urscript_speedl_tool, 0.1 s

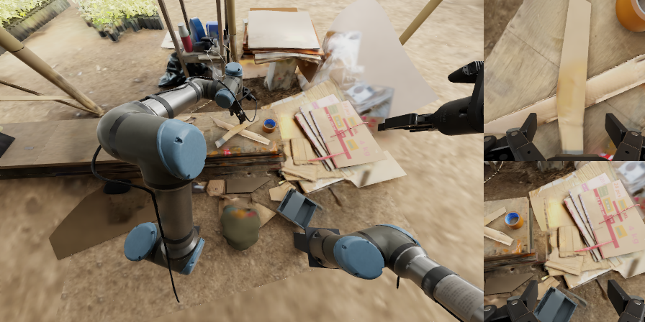R 454 342 262, 2 88 47, 100 1 -6, 88. L -49 669 600, 0 100 1, 64 0 -77, 87. Camera 770, -2 91 42, 100 2 0

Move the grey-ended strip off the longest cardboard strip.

speedl(in_tool([0.000, 0.000, 0.000, 0.00, 0.00, 0.00]), a=5) # right
rq_move(0) # right
speedl(in_tool([0.003, 0.018, 0.212, 0.00, 0.00, 0.00]), a=5) # left
rq_move(0) # left
